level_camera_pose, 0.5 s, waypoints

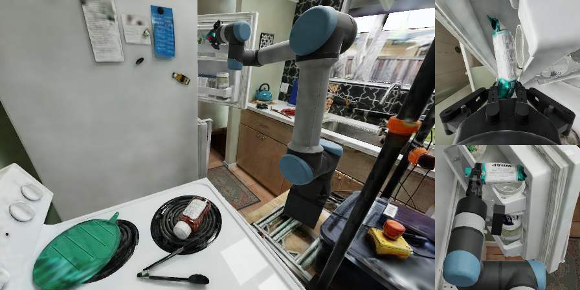R -36 -114 1136, -49 0 87, -10 99 -6, 34. Camera 518, 2 44 90, 100 -5 0
R491471534451500587490599494034

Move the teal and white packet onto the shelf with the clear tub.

R491473536450500587484598491000
